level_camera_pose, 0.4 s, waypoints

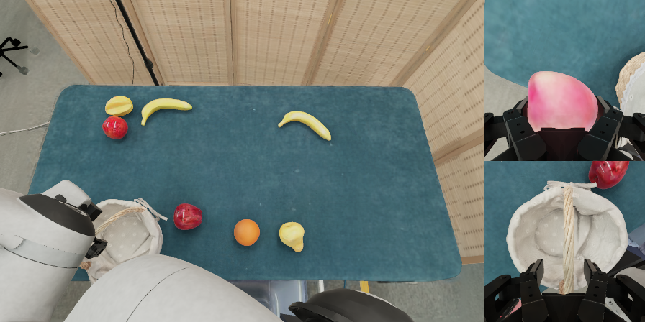R -343 632 55, 0 100 0, 81 0 -59, 51. L -539 728 8, 14 98 -10, 90 -8 43, 73. Camera 851, 1 93 36, 100 -1 0
R414658264500600500581500441051 L365682252514598490590492543073

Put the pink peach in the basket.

R426653268500600500570500429085 L369677257515598489588492547033
